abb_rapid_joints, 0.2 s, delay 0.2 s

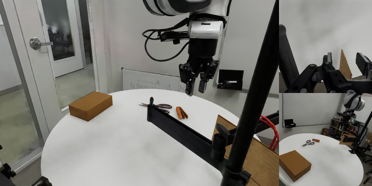R joints 1 42 -31 -96 26 131 84, 614 -293 254, 1 0 -100, 83 -56 0, 48. Camera 108 -379 473, 79 45 -42, 49 -87 0
MoveAbsJ [1.1,42.2,-31.2,-95.9,26.3,131.1,84.1], vmax, fine, tool0;
g_MoveTo 47.8;

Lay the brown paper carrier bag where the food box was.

MoveAbsJ [-9.7,48.2,-30.0,-87.0,27.2,127.9,76.8], vmax, fine, tool0;
g_MoveTo 48.0;
